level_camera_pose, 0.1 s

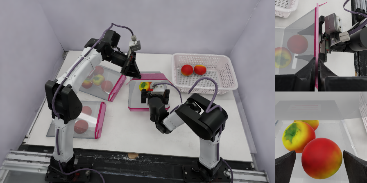R 70 756 519, 2 14 99, 100 0 -2, 85. L -7 596 507, 90 41 -16, -1 -33 -94, 3. Camera 838, -2 82 57, 100 3 0
R518689380502514599600500498085 L498649377590541484499467406003

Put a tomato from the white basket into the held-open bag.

R518687375502521598600499498085 L498649377590541484499467406000
